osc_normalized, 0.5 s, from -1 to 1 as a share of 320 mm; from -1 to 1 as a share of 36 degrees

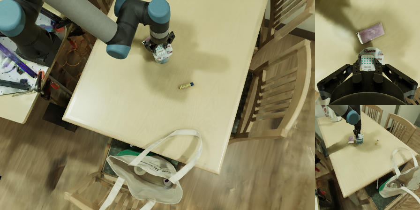R 534 152 107, 0 0 -100, 77 64 0, 41. Camera 681 -322 1119, -7 21 -97, 95 31 0

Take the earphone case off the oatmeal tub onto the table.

[0.014, 0.012, 0.058, -0.003, 0.009, 0.080, 0.97]
